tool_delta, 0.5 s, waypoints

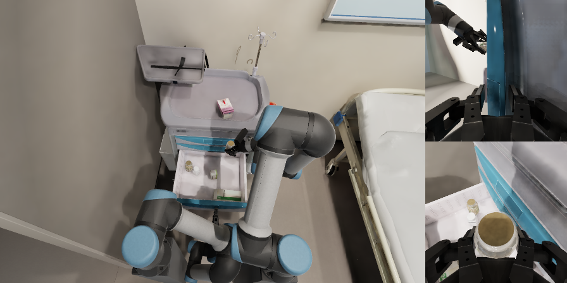R 126 1057 690, -58 72 37, 54 0 84, 48. L 56 1315 413, 4 -58 82, 2 82 58, 34. Camera 1008, 2 82 57, 100 -3 0

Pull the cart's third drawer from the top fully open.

R500500500500500500460 L508499501500499500501
